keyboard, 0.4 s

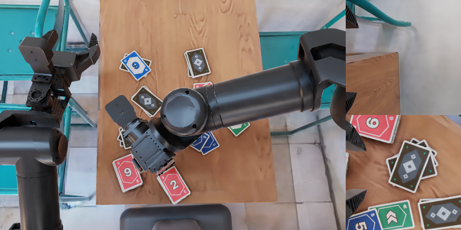R -44 709 66, -1 100 0, 78 1 63, 61. L -249 632 379, 11 29 95, 99 -1 -11, 94. Camera 750, 0 97 24, 100 0 0

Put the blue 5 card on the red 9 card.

R> d48 f5 w28 q10 x1
